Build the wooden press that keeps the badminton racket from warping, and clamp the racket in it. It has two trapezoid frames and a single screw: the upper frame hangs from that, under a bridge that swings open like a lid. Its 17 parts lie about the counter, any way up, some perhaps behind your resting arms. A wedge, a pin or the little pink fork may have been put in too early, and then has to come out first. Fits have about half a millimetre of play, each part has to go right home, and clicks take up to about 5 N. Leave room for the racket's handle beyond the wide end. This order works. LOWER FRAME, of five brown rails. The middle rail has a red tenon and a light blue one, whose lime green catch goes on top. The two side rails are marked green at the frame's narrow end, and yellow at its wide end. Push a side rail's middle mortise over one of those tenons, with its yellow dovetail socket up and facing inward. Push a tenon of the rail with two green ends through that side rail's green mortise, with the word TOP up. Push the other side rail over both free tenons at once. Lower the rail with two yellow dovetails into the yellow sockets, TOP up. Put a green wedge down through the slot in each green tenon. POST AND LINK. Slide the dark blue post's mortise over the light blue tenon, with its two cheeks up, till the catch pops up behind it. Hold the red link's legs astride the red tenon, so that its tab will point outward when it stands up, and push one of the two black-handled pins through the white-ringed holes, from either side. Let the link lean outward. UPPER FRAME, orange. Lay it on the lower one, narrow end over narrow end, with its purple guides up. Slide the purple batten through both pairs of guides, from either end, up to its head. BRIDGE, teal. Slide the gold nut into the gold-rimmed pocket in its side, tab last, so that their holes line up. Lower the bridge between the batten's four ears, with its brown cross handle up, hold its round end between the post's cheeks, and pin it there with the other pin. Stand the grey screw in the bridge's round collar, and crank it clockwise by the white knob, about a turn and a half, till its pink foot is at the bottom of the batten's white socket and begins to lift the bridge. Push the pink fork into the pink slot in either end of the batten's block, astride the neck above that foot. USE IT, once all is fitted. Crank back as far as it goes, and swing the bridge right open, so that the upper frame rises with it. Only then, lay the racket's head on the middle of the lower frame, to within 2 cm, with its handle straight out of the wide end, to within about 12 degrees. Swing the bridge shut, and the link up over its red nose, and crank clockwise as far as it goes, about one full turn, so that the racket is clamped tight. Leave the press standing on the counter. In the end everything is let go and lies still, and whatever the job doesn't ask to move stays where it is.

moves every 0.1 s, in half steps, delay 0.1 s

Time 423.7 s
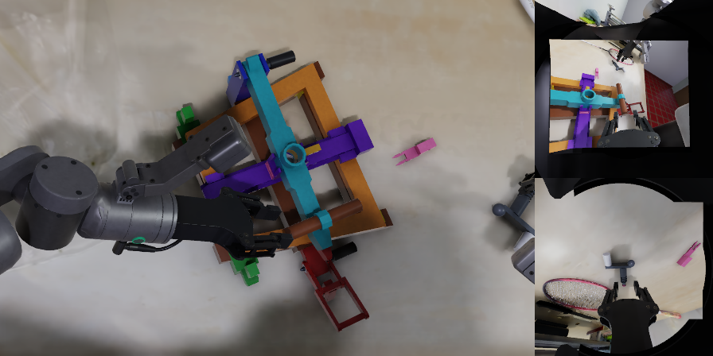C574 R633697294509599515421498562038e673603226 L537677278592539501522449417035e424613229

R502502496e498488504 L498502496491490491500
Re497488506 L496506496484480486500
L495510494487484489500
L497508492487484487500
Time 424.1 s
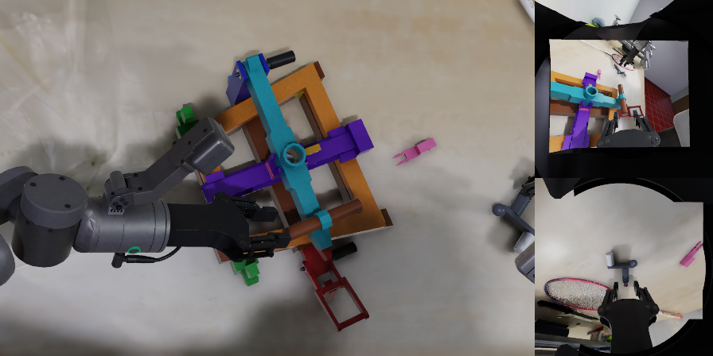C574 R634697294509599515421498562038e673602225 L537678278594533507526443422035e423614227

L495506494486478483500
L495510492487484489500
L497506494493494495500
hold
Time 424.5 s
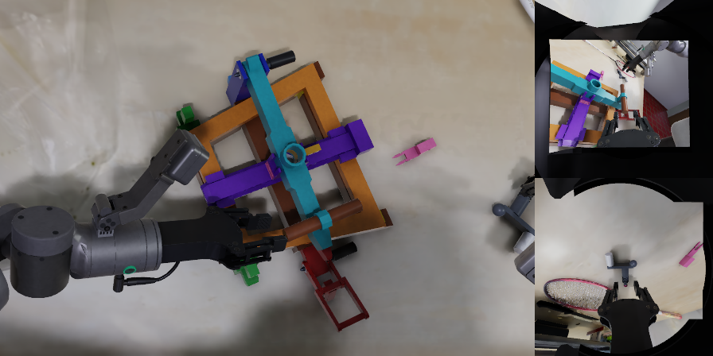C574 R634698294509599515421498562038e673602225 L536679277595526515529434431035e422615224

hold
hold
hold
R502520502
R502536504
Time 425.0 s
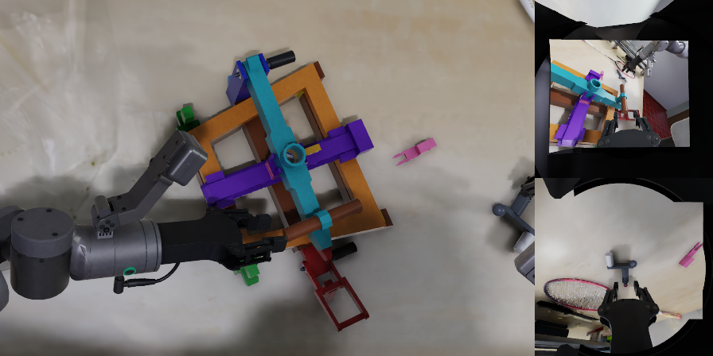C574 R634698294508599515421497561038e673602226 L536679277595525515529434431035e422615224

R504542500
R504524500
R504520500
R502520502498500502500
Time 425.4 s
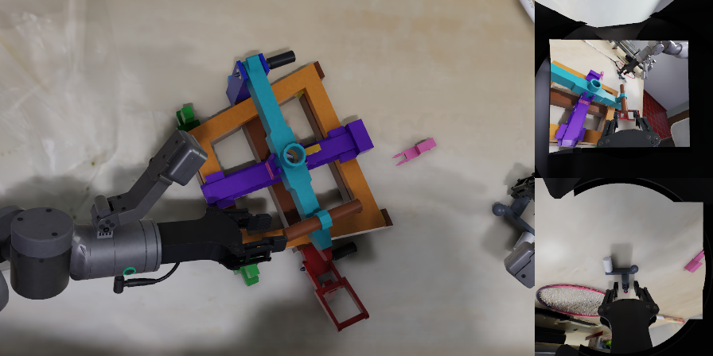C574 R634704294508599515421497562038e672603228 L536679277596525515529434431035e422615224

R502522500
R504518500
R502516500
R504514500
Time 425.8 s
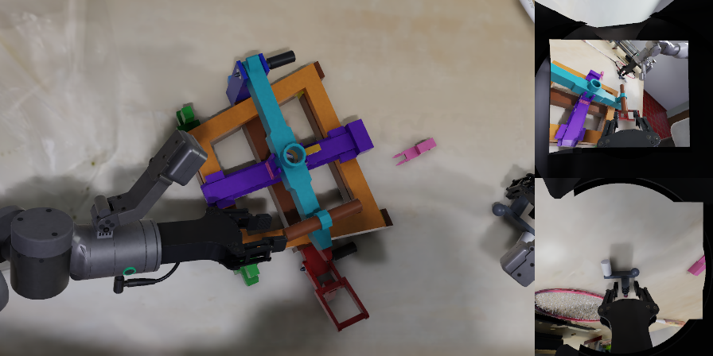C574 R634707295507599514421497562038e672604229 L536679277596525515529434431035e422615224

R502514500
R504514502
R502510500500502500471
R502504500500502500471
